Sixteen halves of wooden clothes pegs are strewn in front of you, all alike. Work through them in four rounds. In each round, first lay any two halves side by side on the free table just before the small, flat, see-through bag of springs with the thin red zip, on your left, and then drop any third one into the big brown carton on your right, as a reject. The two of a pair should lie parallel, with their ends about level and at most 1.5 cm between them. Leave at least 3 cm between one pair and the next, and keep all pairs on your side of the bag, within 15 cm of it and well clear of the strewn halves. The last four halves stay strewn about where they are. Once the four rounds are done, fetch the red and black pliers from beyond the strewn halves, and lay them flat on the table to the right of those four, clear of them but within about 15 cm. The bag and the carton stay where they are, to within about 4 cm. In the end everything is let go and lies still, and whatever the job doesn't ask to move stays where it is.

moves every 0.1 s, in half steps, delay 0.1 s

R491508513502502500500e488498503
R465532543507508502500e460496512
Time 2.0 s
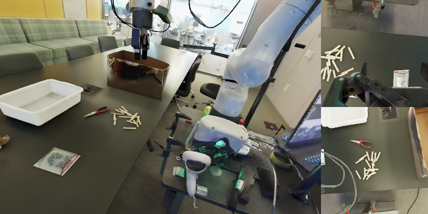C530 R488546402508598481478483404084e595449388

R434566590512514505500e417494524
R407604640520520505500e372496542
R395640678524524504500e335506557
R395660694525524502500e315518568
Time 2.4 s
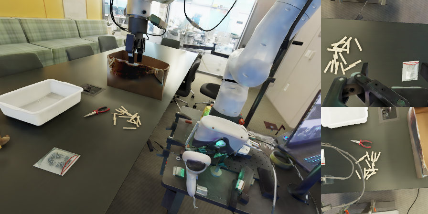C530 R480555413502599486472487405084e587449391

R422620643518518500500e354520552
R431616632518516500500e364530552
R442598615519512502500e388534546
R454576598517510502500e413530538
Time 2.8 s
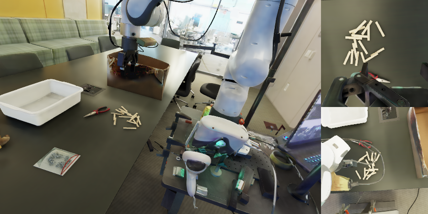C530 R470575436500600495464496407084e567451399

R471548567510506500500e443522526
R480520538506504499500
R484500520
R487492514
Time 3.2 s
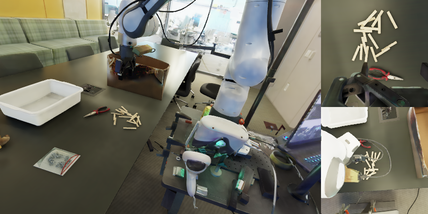C530 R467584444500600499461499408084e558454403

R492492510
R494494510
R498496507
R499498504
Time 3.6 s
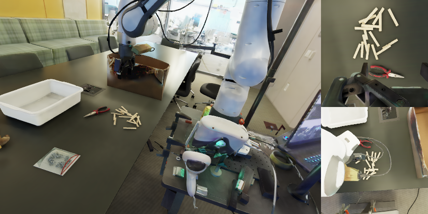C530 R465583445499600501461500408084e558454403

hold
hold
hold
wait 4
R501514496500496500500e492502502
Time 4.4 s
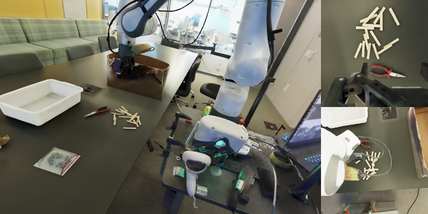C530 R465583446500600501460501408084e557454403

R500556490500486500500e471512509
R503614479502472500500e440528517
R510676465502456501500e407548525
R525724449502444501500e382570531
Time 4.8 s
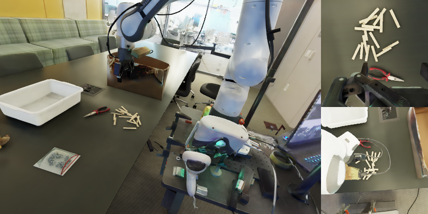C530 R465590444501600501466502406084e553457404

R546746435500438502500e370588532
R562740425500436502500e371598529
R572710425499440504500e386598524
R568666434499448506500e409588516
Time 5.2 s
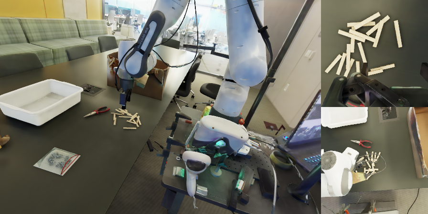C530 R472625434502600501494501400084e536468409

R551608455499460506500e440562506
R528552479501476506500e469532499
R510514498504486507500
R499492506504492507500
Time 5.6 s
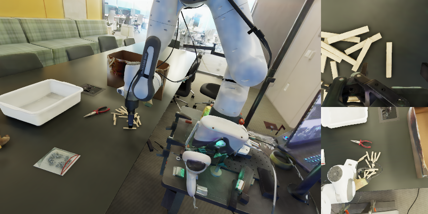C530 R480644426502600499512499401084e525479411

R498486507504494507500
R499488506503496505500
R501488506503496505500
R503488505
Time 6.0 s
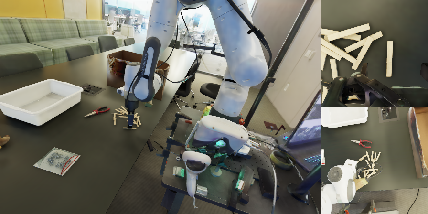C530 R480644426500600499514499401084e525479411

R507490504
R507490502
R506492501
R502494500
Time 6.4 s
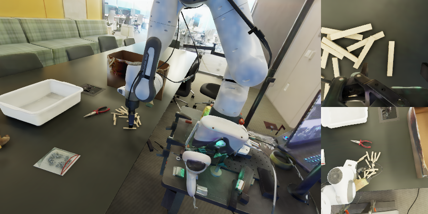C530 R480643426499600500515501401084e525479411

hold
hold
hold
hold
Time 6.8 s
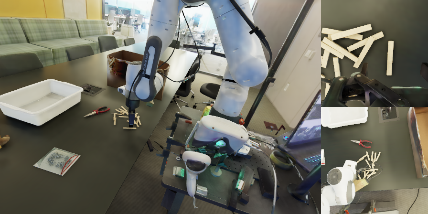C530 R480642426499600501515501401084e526478410

hold
R498508500500500500460
R494514501500500500460
R492516502500500500460
R490522502500500500460
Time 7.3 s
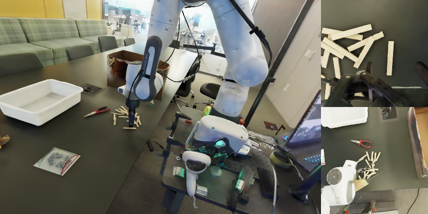C530 R480642426499600501515501401068e526478410

R488528503500500500465
R488530503500500500474
R486534503500500500483
R486538501500500500492
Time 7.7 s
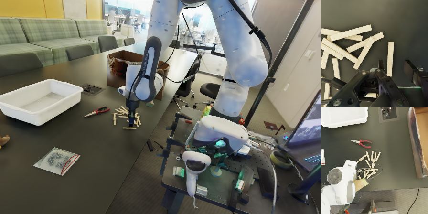C530 R480643426499600501515501401033e525479410

R486536501
R486534501
R486530501
R486528503
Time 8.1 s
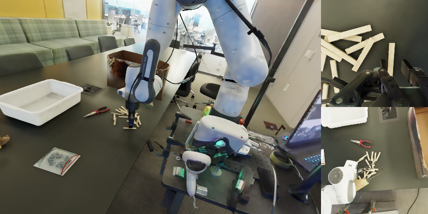C530 R480646426500600500515501401028e524481411

R486528503
R486528503
R488528503
R488528503
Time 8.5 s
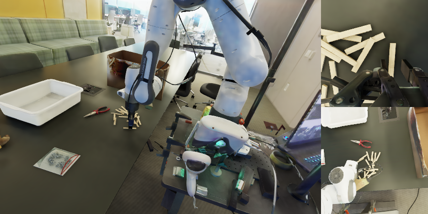C530 R480647426500600501515501401028e523482411

R488528503
R488528503
R488528503
R488528501
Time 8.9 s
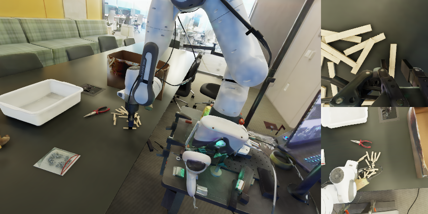C530 R480649426500600501515501401028e522483411

R488528501
R488528503
R488528503
R488528501
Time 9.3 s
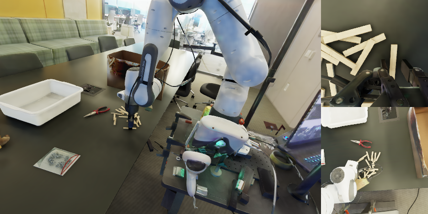C530 R480650426500600501515501401028e521484412

R488530501
R490530500
R490530500
R490530500
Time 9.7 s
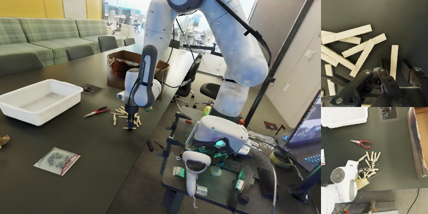C530 R480651426500600501515501401028e520485412

R490532500
R490534500
R500500500
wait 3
R500498500500500500472
R500498500500500500472
R500498500500500500475
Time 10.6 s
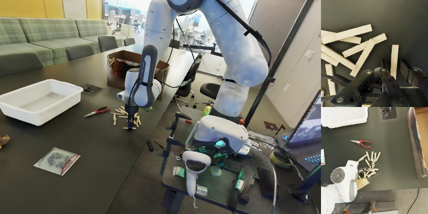C530 R480651427499600501515501401021e520485412

R501498498500500500484
R501492498500500500492
R500486498500500500492
R500472498500500500492
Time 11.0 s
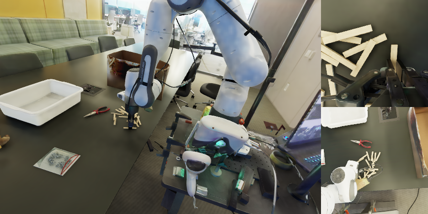C530 R480651427499600501515501401009e521485412

R500458498
R501452498
R503450497
R507454496
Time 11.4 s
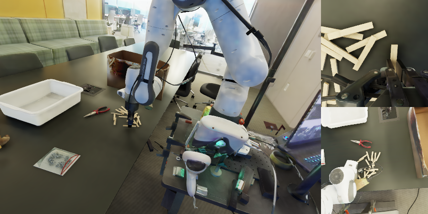C530 R479646427497600501515502401009e523482411

R507462496
R507474496
R508484498
R508492498
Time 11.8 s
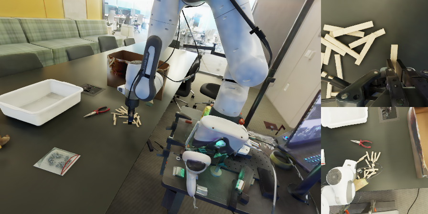C530 R479641427497600501515502401009e526477410

R508496498
R506498499
R504498499
hold
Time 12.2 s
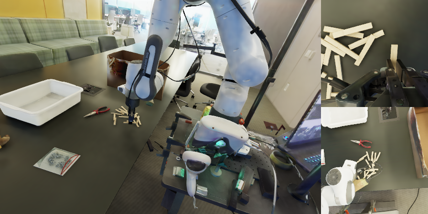C530 R480641426498600501515501401009e526477410

hold
hold
hold
R497502503
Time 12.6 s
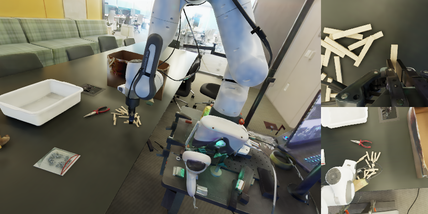C530 R480640426499600501515501401009e527476410

R499502502
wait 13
R496492493500502500492
R493480487500506500492
R482474459500514500492
R472470435500520500492
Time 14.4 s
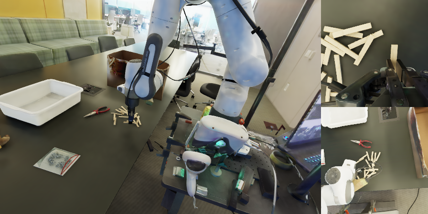C530 R479640426499600501515501401009e527476409

R470470429500522500492
R468474419500524500492
R467478417500528500492
R467482415500530500492
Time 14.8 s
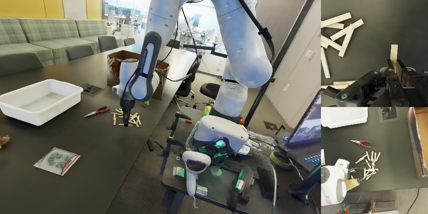C530 R474638415499600501507501400009e526475402

R474484436498526500492
R474486436498526500492
R472488435498530500492
R467490424500534500492
